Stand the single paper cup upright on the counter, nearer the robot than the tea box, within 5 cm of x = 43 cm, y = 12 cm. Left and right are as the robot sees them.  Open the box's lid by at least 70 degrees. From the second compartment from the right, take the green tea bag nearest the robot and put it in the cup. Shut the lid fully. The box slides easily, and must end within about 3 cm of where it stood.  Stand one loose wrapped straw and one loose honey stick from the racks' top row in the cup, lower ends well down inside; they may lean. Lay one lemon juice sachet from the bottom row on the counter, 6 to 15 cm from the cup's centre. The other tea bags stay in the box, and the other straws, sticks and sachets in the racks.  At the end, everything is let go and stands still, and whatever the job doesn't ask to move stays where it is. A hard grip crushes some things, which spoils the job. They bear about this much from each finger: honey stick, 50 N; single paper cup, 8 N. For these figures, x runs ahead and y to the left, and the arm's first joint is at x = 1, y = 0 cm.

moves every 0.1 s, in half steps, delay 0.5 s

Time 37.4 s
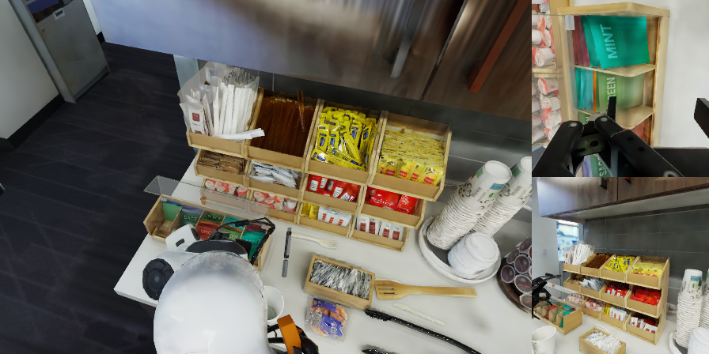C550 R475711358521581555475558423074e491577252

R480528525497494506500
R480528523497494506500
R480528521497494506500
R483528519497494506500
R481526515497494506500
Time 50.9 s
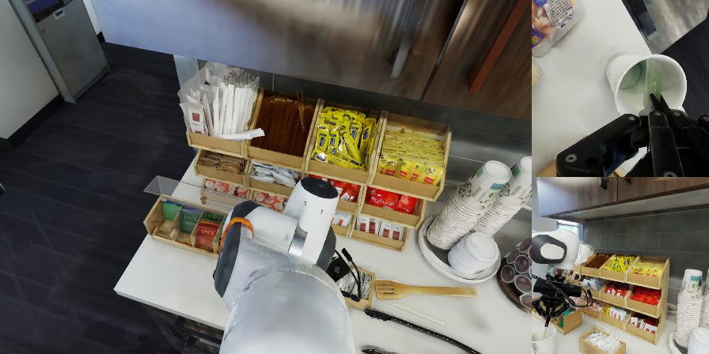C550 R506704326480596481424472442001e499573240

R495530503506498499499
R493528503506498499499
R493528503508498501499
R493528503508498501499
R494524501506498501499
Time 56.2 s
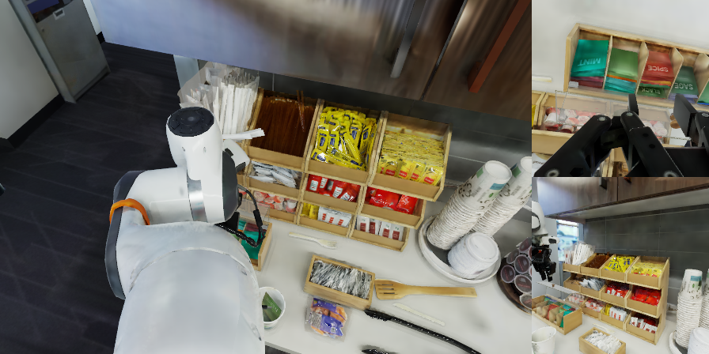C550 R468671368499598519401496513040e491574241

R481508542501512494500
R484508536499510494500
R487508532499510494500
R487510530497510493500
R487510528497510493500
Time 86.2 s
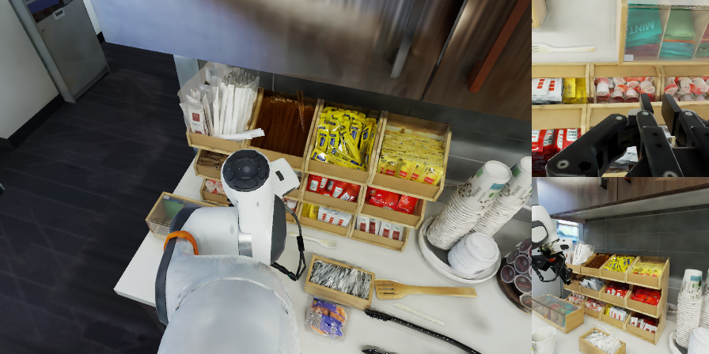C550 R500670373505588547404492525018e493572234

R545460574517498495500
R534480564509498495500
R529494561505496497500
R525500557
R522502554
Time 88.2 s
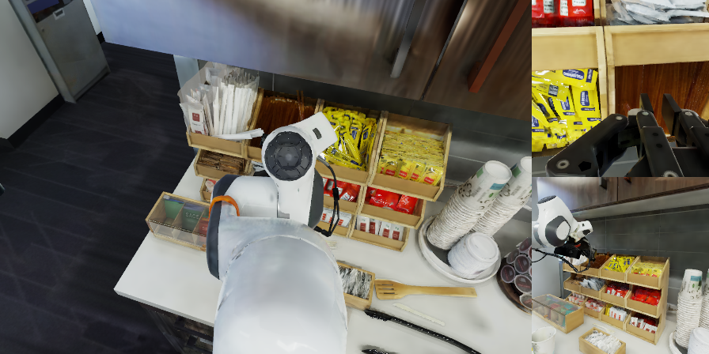C550 R516647400509567574403489522018e499575245

hold
hold
R496498497
R496498497
R498498498
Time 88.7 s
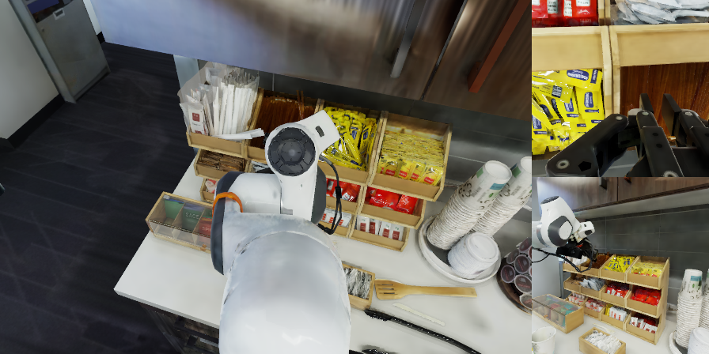C550 R518648401510568572403489523018e500575246

hold
hold
hold
hold
hold
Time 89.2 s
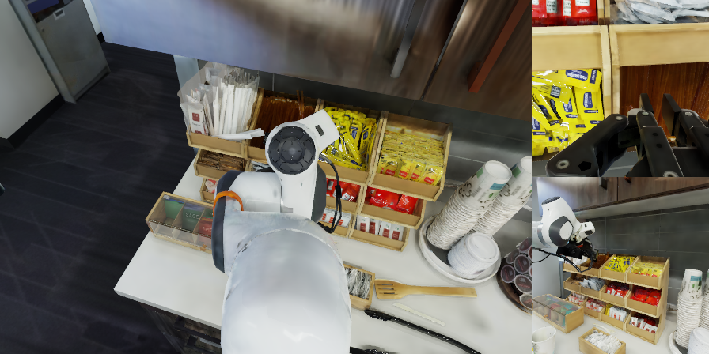C550 R518648402509568572403489522018e500576247

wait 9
R501520516
R504538537
R506554554
R507562570
R506556574
R503546571506502503500
R500536565508502503500
R499528559508502503500
R497518546508502501500
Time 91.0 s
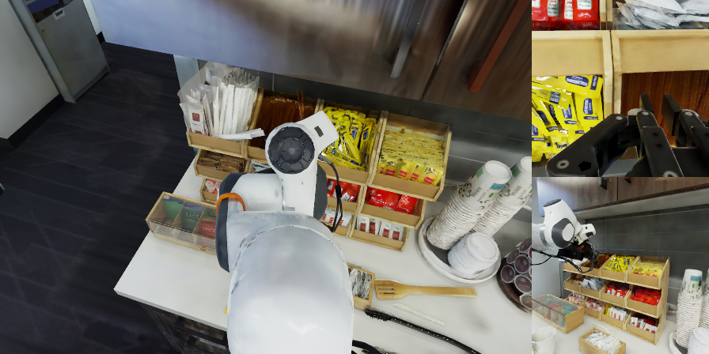C550 R519653404510570571403491522018e502577250

R496510536508500501500
R496504528506500501500
R495504521506500501500
R495504521506500501482
R493506519506500501482
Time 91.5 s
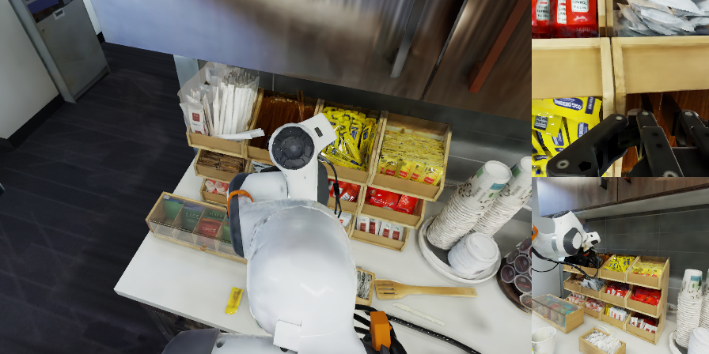C550 R520660411510570570403491523018e504581258

R495506517506500503486
R498506514504502503495
R499506508502502500495
R499506506500500500495
R499506506
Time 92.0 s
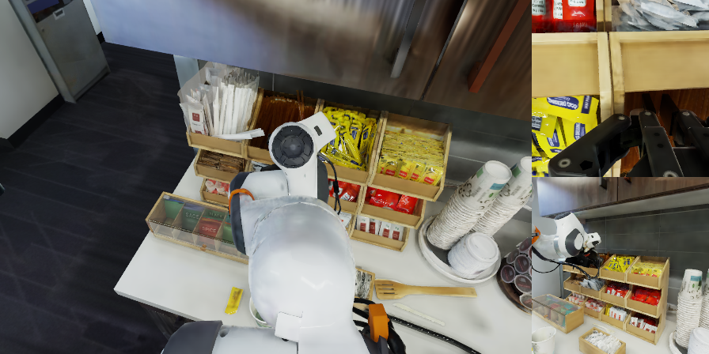C550 R520660413510569571403491522005e504582260

R499506504
R499506504
R500506502
R500506502
R500506502
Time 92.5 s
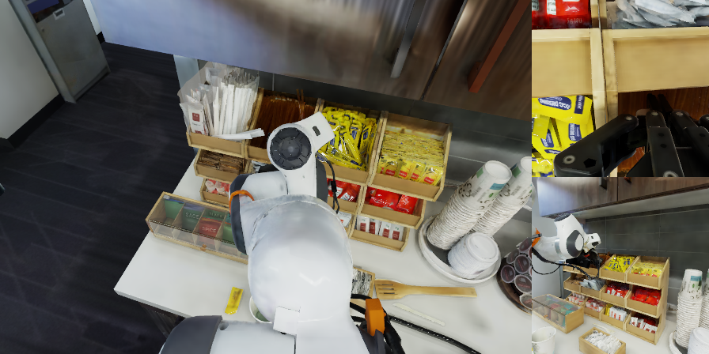C550 R519660414510568572403490523005e504583261

R498494498
R499480494
R498460488
R497440481
R499420471
R500406462
R500428460
R498454461494500499495
R497480465492498499495
R497498469492498499495
R499502469492498499495
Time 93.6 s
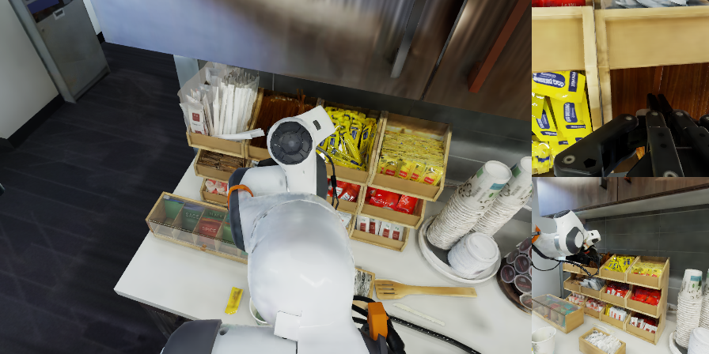C550 R519654415509567574403488523005e504582260

R499500469494498499495
R499498471
R500494476
R499496484
R499498492
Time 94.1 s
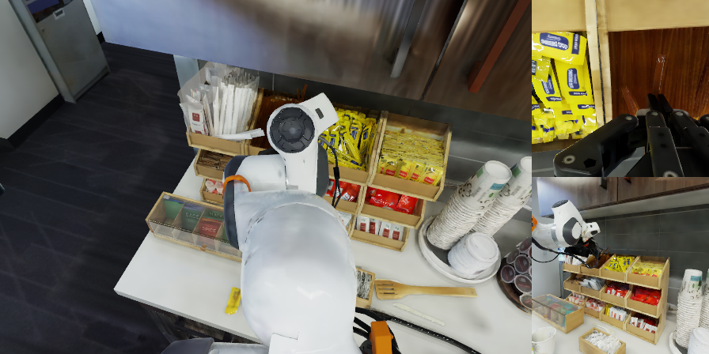C550 R519647414510566574403488523005e503580256

hold
hold
R501502506
R501500506
R501500506
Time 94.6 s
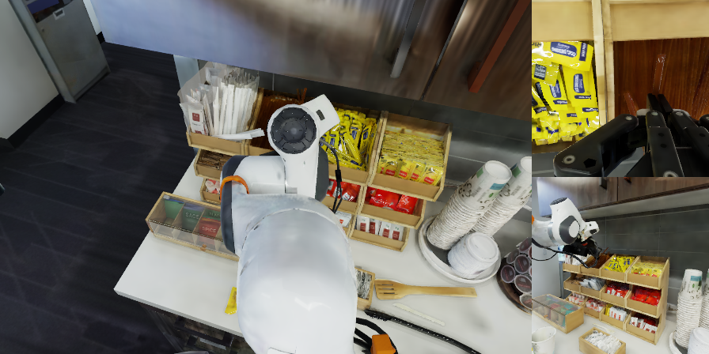C550 R519646410509568573403490522005e503578253

R501500506
R501500506
R501500506
R501500506
R501500506
R501500506
R501498506
R501498506
R499498506
R499498504
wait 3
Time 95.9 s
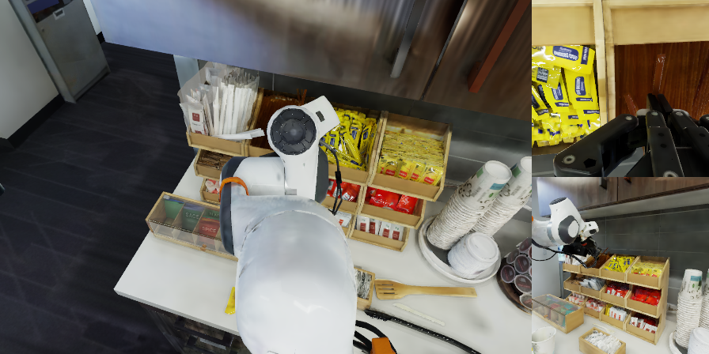C550 R519647410509568572403489523005e502578253

hold
R490494472490496496495
R481488444483494495495
R473482415475490494495
R477478415477492494495
R476478399473492492495
R476484387471492491495
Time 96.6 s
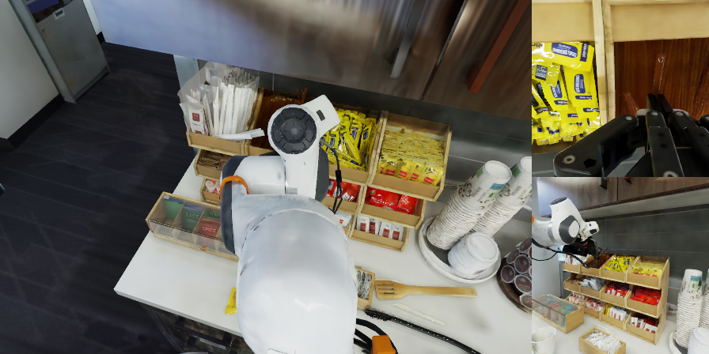C550 R519646410509568573403490522005e502578252

R473486376467492491495
R481490394473494494495
R481492390471492491495
R482498386467490491495
R480502383465490490495
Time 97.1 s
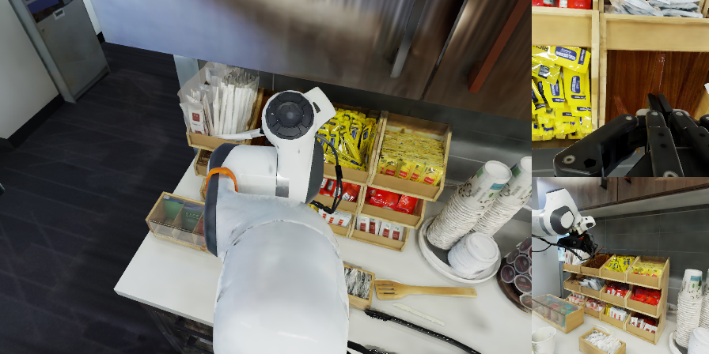C550 R514643402507575565402494517005e499575246

R481508377461488490495
R482512374459486489495
R488514389465488490495
R493520390463488490495
R498528388459488489495
